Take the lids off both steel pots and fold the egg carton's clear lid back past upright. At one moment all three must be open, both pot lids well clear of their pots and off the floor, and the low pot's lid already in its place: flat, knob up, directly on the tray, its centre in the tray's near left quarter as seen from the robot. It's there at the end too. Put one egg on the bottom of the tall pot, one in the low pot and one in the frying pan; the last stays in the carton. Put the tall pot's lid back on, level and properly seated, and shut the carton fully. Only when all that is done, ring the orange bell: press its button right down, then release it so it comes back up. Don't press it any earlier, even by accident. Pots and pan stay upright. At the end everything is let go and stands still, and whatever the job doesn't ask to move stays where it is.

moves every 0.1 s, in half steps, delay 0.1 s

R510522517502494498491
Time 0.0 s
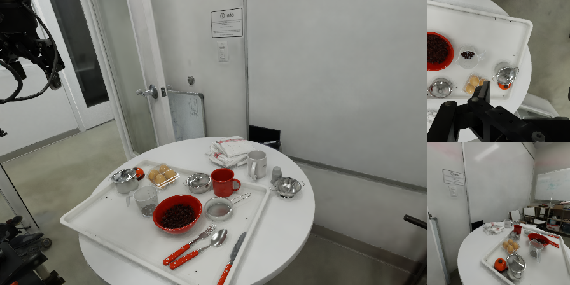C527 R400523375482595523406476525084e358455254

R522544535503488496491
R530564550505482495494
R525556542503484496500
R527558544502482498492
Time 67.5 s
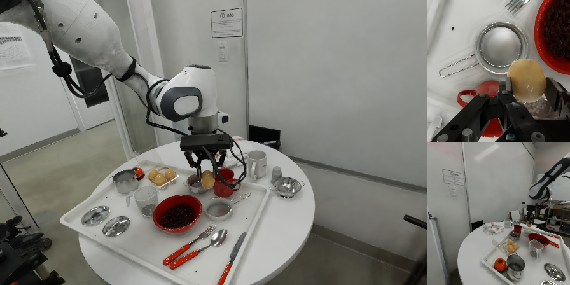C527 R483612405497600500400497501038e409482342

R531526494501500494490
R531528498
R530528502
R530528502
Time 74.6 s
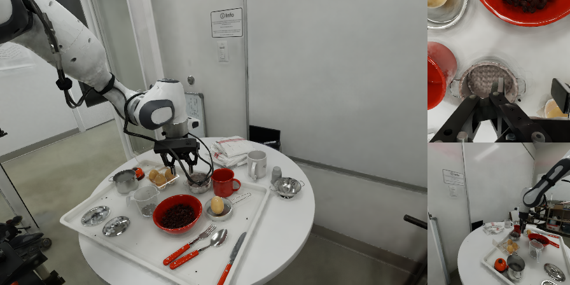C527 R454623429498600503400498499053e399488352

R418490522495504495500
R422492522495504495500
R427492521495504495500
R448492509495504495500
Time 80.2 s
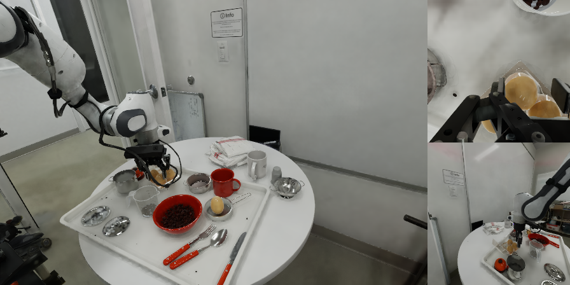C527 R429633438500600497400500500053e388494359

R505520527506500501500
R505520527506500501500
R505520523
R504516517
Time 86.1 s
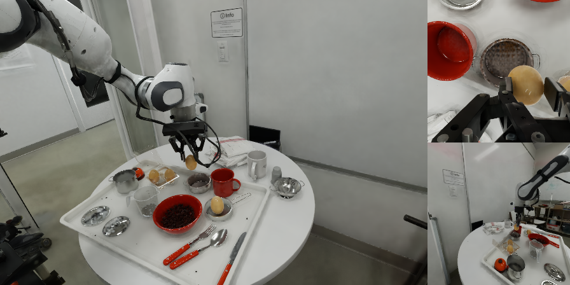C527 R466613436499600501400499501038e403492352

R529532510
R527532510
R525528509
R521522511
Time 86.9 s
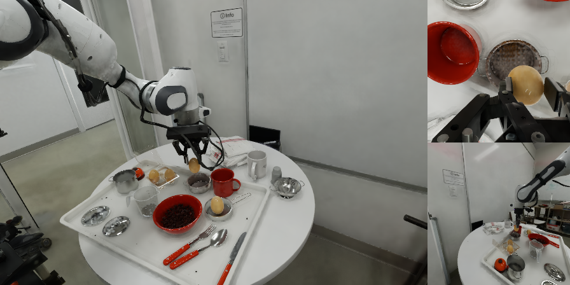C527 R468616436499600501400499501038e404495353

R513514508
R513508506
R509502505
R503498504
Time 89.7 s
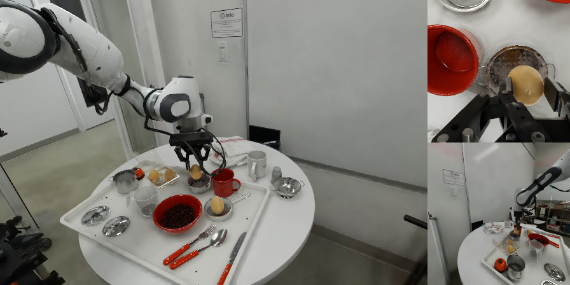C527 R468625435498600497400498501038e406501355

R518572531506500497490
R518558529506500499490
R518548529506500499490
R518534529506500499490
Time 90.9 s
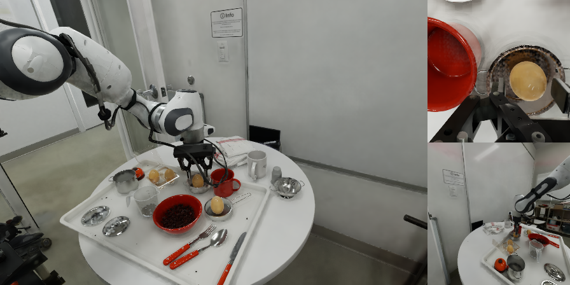C527 R470635437499600499400499501053e408510357

R503498510
R497494506
R496494501
R496496497
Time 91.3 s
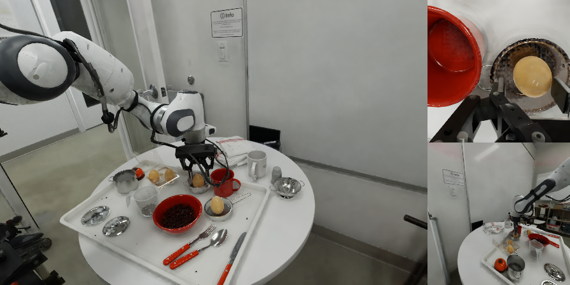C527 R471636439500600500400500500053e409512357

R497498496
R490454497
R484410498
R459402503500486500500
R432410499496474501500
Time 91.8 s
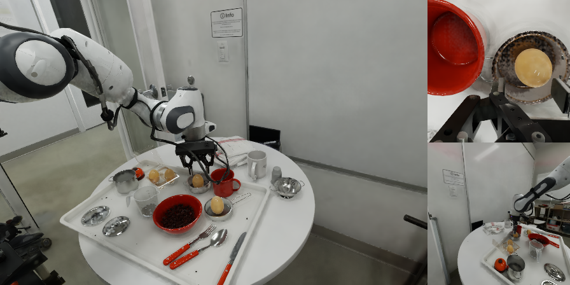C527 R472631441500600502400500500053e408510357

R404440493494462501500
R390468490492456501500
R412486480492464499500
R417492483492464497500
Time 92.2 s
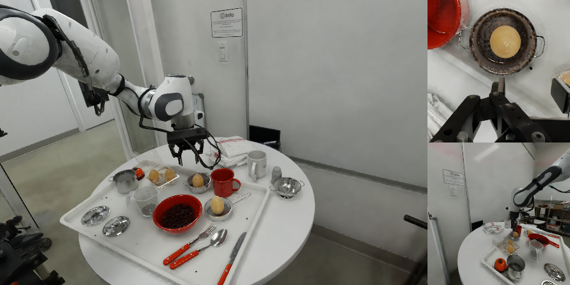C527 R458623446498600502402499481053e403502356

R419492485494462497500
R433490485496466497500
R425488490497464496500
R420486492497460496500
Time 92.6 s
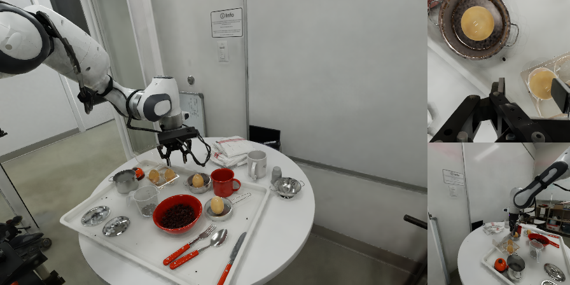C527 R447624448498600502406498465053e399499357

R431486491497466496500
R426486492497464496500
R431486491497464496500
R435488489497466496500
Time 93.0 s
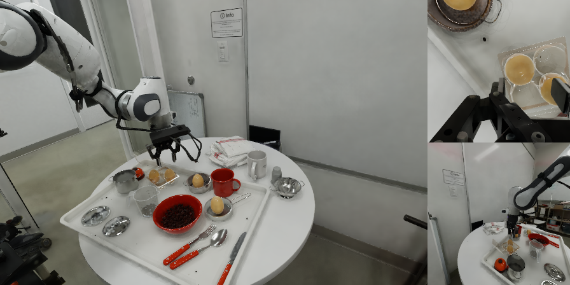C527 R436624450497600501414498449053e396497358

R453488486499474496500
R462488485499478496500
R468488482499480494500
R470488482497482494500
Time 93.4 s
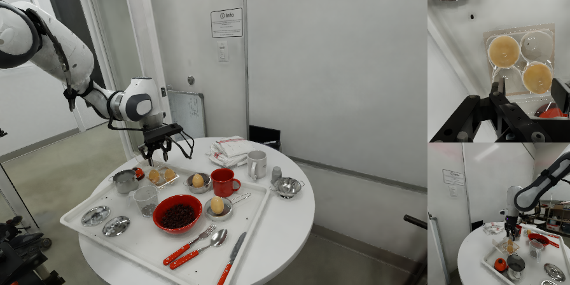C527 R429624452497600501421499439053e394496358

R470488482497482496500
R474488484497484496500
R478486483497486496500
R480488481497488496500
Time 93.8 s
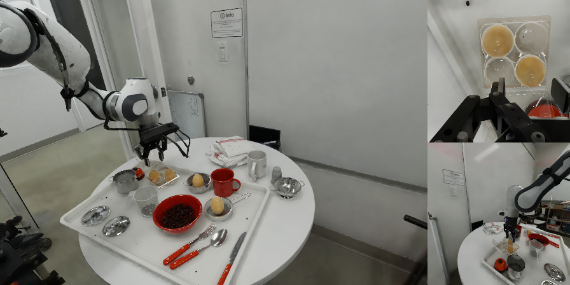C527 R425624453497600501424499435053e393495358

R480488481497488496500
R482488482497488496500
R486488480497490494500
R493488479497492494500
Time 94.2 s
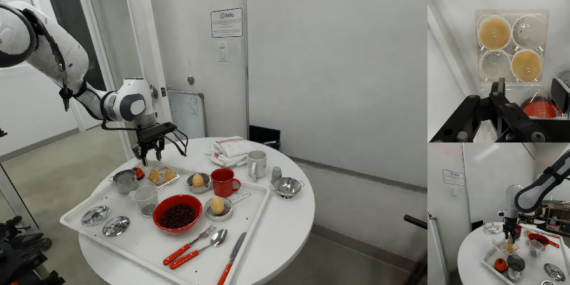C527 R422624453497600501427499431053e392495358

R497488477499494496500
R499486478499496496500
R499486478499496496500
R499488478
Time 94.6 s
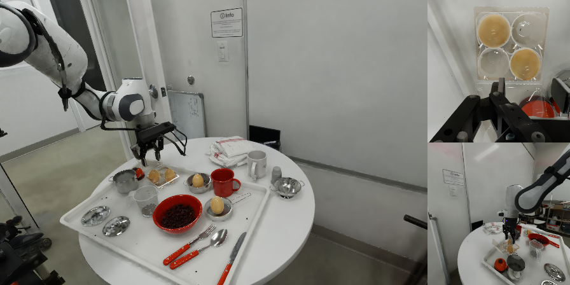C527 R422624453498600501428499430053e392494358

R499488480
R498492486
R499496492
hold
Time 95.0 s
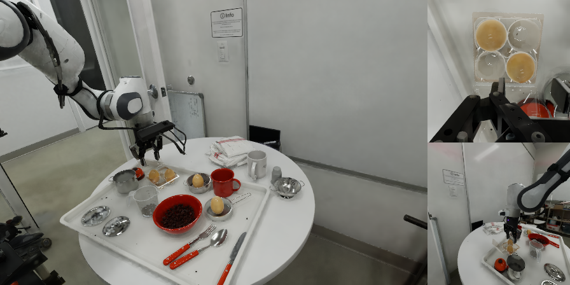C527 R422622451499600500430499429053e391492357

hold
R500504502
R499504504
R499504504
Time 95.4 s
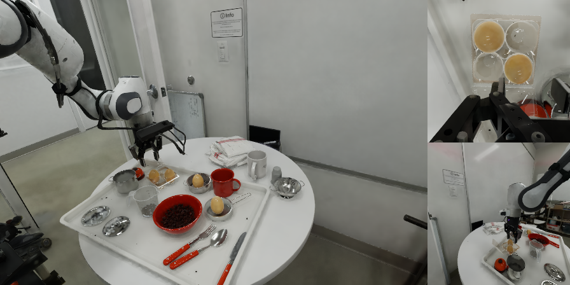C527 R422622450499600500429499429053e391492357

R501504504
R501504504
R501504504
R501504504
R501504504
R501504504
R501504504
R501504504
R501502504
R501502504
R501502504
R501500504
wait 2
R500522502
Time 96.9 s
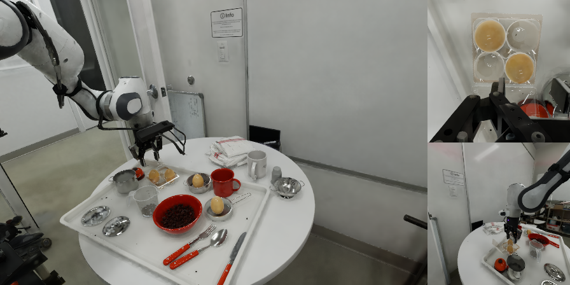C527 R422622451499600500429500429053e391493357

R500540502498502500500
R500544502
R501548504
R503542504500502498500
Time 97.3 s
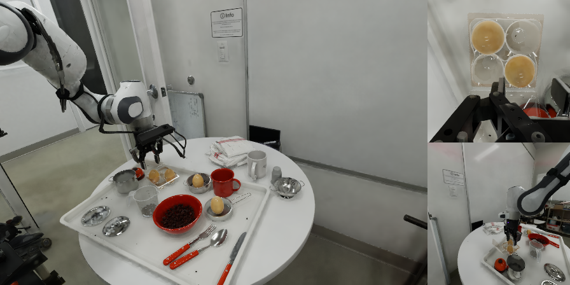C527 R422628450499600499429499430053e392495358

R503534504
R503526504
R503520504
R504516503
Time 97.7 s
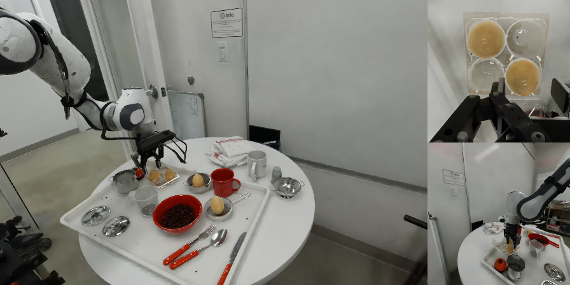C527 R421633451499600499428499430053e392499360

R504516503
R504518503
R504518501
R504512501
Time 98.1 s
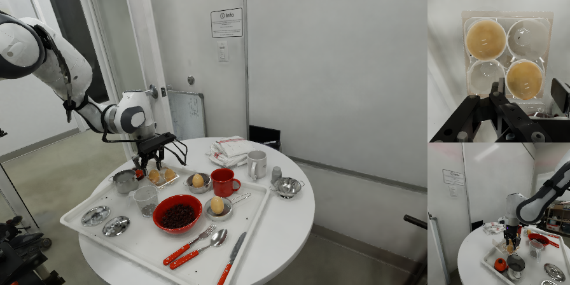C527 R422635451500600499428499430053e392501361

R504506501
hold
hold
hold
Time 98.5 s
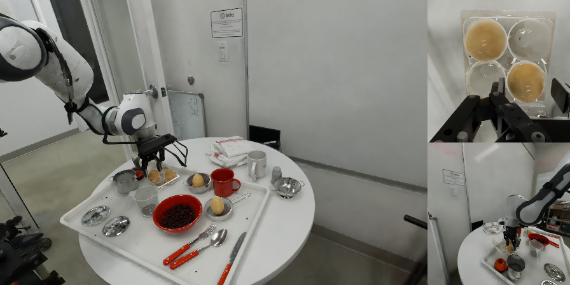C527 R422636451500600500428499430053e392502361

hold
hold
hold
R500500498500500500460
R498500498500500500460
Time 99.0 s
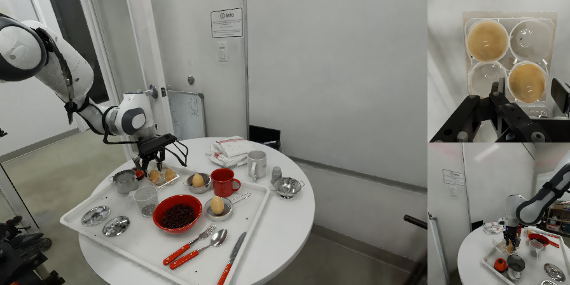C527 R422636451500600500428500430050e392502361

R498500500500500500460
R498500498500500500460
R498500498500500500461
R498500498500500500461
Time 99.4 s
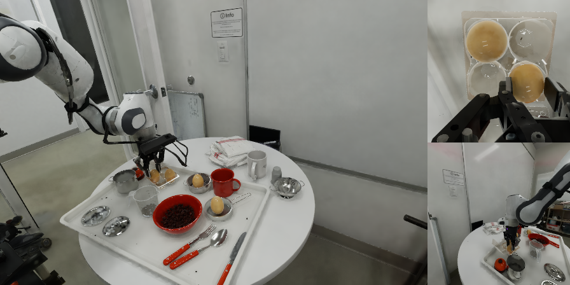C527 R422636451500600500428500430038e392502361

R498500498500500500461
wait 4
R500498498
R500494498
R499482496
R499470494
R497424494
R495380491
R474366486503502506490
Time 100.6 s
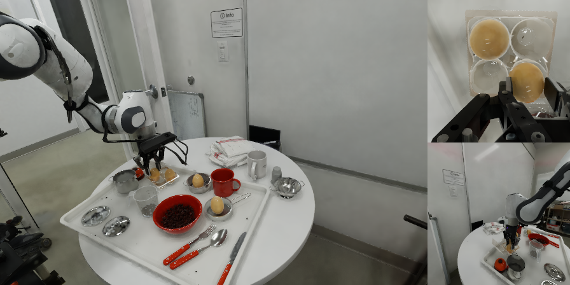C527 R423631453501600502428502430038e392498359

R451368473506502513490
R422404464515502524490
R399440458524502533490
R395468458530502536490
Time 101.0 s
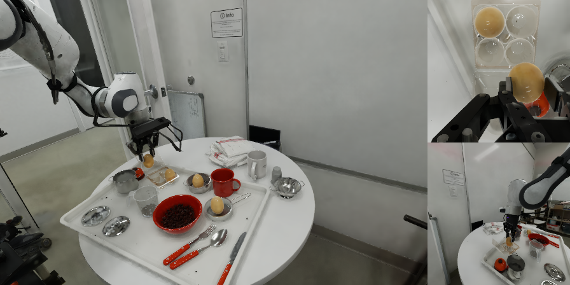C527 R415616453494599509426502432038e392487354

R407484458530500534490
R422486462527500528490
R447482471518498518490
R456478478516498516490
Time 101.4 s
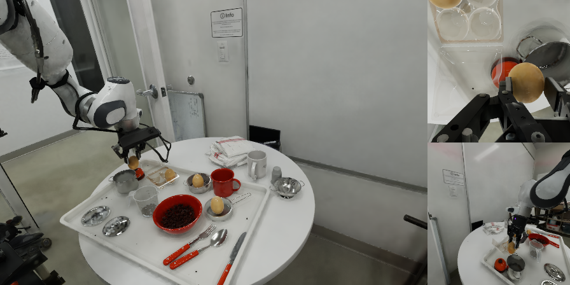C527 R403617449482596521425500434038e395482349

R460476485514496514490
R461476489514496514490
R467476490513496512490
R473476490513498512490
